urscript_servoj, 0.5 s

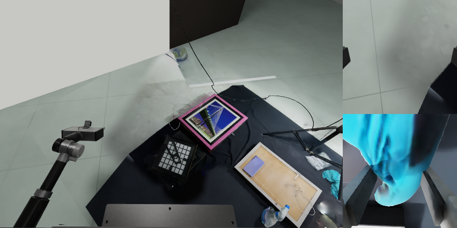R joints 73 -50 -78 -46 57 52 91, 145 -774 79, 0 0 -100, -69 72 0, 34. L joints -82 -88 104 -108 13 56 -15, 634 408 362, 72 1 -70, -2 -100 -3, 82. Torso joints 172. Base. Camera 147 0 1107, 62 0 -78, 0 -100 1
servoj([1.2742, -0.8679, -1.3542, -0.8072, 1.0024, 0.9107, 1.5812]) # right
rq_move(149) # right
servoj([-1.4316, -1.5358, 1.8148, -1.8838, 0.2247, 0.9725, -0.2643]) # left
rq_move(0) # left
set_torso([0.172])
set_base([0.000, 0.000, 0.0000])

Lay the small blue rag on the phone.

servoj([1.3927, -0.7461, -1.4444, -0.9471, 0.9741, 1.1030, 1.4177]) # right
rq_move(200) # right
set_base([0.000, 0.000, 0.0005])
